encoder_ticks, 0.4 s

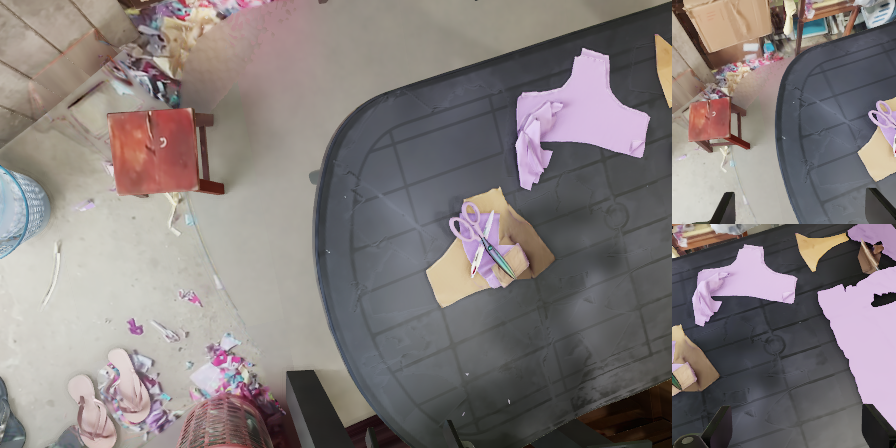R joints -71 -57 -113 -73 83 15, 398 -340 416, 48 4 -88, 4 -100 -2, 88. L joints -45 -53 -110 -87 71 40, 371 361 428, 46 0 -89, 1 -100 0, 88. Camera 635 569 956, -7 -22 -97, 2 -97 22
1241,1404,762,1220,2996,2221,88,1532,1440,796,1064,2858,2508,88

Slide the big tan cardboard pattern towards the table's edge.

1263,1218,736,1491,3069,2184,88,1532,1440,796,1064,2858,2508,88
